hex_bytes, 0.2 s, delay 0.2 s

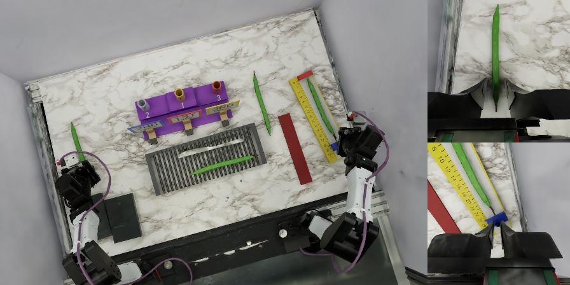R 460 1283 146, 6 84 54, 100 -6 -2, 16. L -472 1323 52, -30 64 71, 92 0 39, 43. Camera 1342, 0 99 11, 100 0 0

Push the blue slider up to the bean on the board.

7F48077F0800800800EFE80080080080080080082D
